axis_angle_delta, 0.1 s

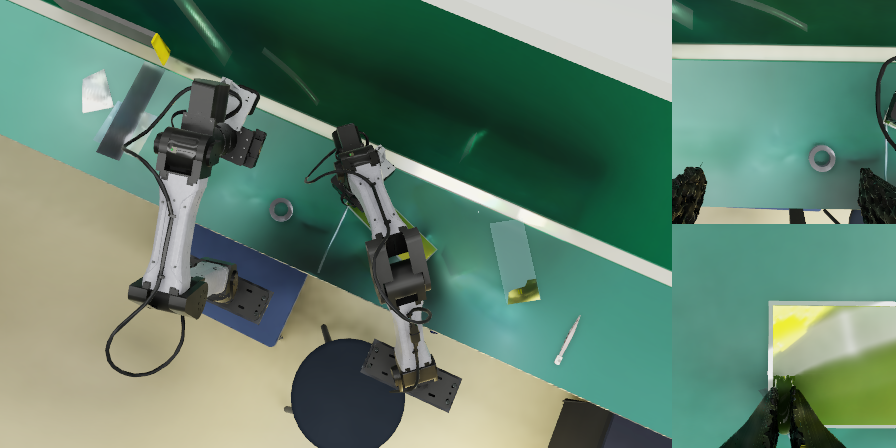R 317 45 18, -2 -1 -100, -36 -93 2, 8. L 269 272 310, 45 0 -89, 0 -100 0, 83. Camera -12 -55 1403, 18 8 -98, 41 -91 0

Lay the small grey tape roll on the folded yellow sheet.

right position: -0.4 -0.7 3.7; rotation: 0.73 0.68 0.05 0.2; gripper: 0.0
left position: -0.7 -1.4 -3.8; rotation: 0.02 1.00 0.09 4.4; gripper: 8.2
